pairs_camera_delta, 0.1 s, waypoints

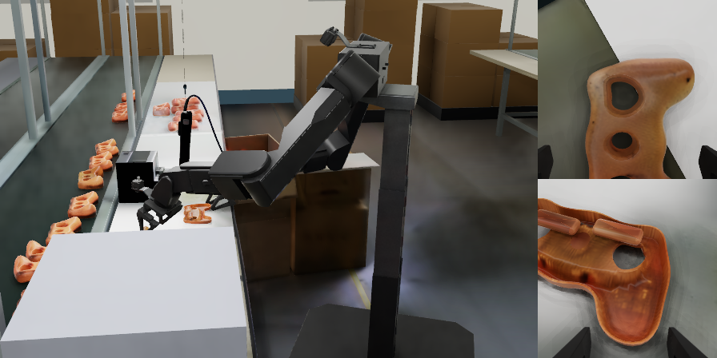R -186 83 2061, -74 66 -13, -43 -32 85, 45. L -327 134 1786, -40 78 47, 40 -31 86, 89. Base. Camera 797, 0 -94 -34

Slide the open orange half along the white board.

R: position x=-1 y=+1 z=-1 rotation rx=-0.1 ry=+0.0 rz=+0.0 grip=-5 | L: position x=+0 y=+0 z=+0 rotation rx=+0.3 ry=+0.5 rz=+0.7 grip=+1
